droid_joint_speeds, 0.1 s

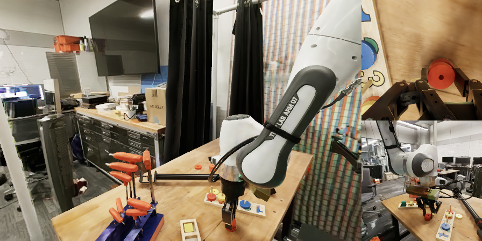R joints 26 -7 -25 -163 -8 158 -9, 362 18 23, 0 -1 -100, -29 96 -1, 36. Camera 135 456 475, 69 -68 -24, -71 -70 -3

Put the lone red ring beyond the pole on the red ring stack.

[0.01, 0.00, -0.01, 0.00, 0.05, -0.01, -0.06, 0.31]
